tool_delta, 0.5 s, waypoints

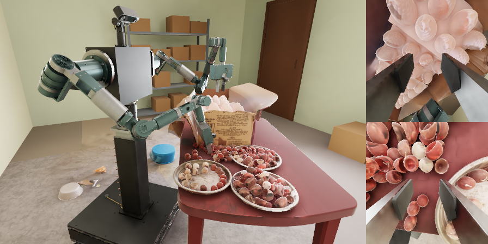R 137 508 970, 26 96 5, 16 0 -99, 38. L 238 251 1296, 0 100 0, -82 0 -57, 40. Camera 578, 0 34 94, 100 0 0

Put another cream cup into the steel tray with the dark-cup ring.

R497500547500500499498 L500500500500500500499
